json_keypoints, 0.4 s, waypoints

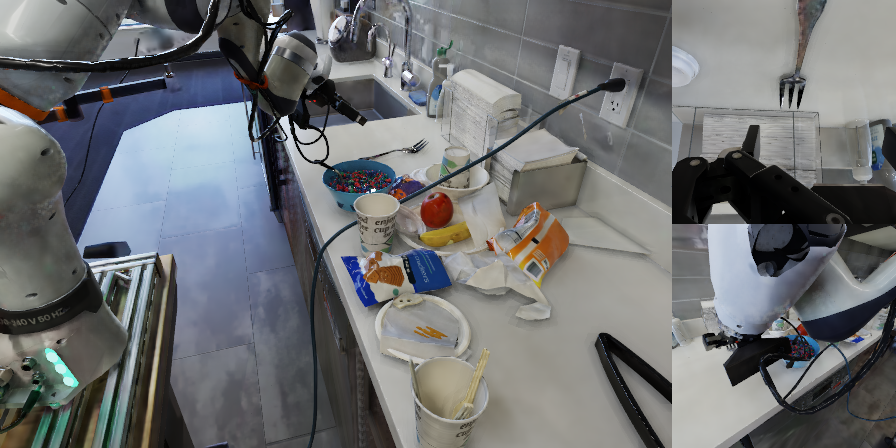R 603 594 130, 76 10 -65, -12 99 1, 88. Camera 300 -542 560, 16 82 -55, 97 -22 -5
{"arm": {"points": [512.1, 582.7, 207.7, 609.3, 540.5, 129.7, 596.8, 647.8, 130.9]}}

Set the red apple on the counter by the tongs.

{"arm": {"points": [508.0, 576.5, 211.6, 604.6, 531.9, 134.2, 593.8, 639.3, 134.0]}}
